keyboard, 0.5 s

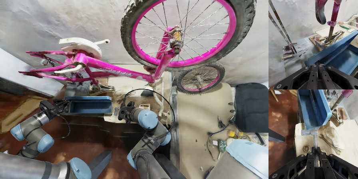R -72 804 94, -41 88 24, 21 -16 96, 13. L -452 813 169, 46 57 68, 83 -1 -56, 0. Camera 923, -2 96 28, 100 2 0

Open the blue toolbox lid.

R> x13 L> f1 w7
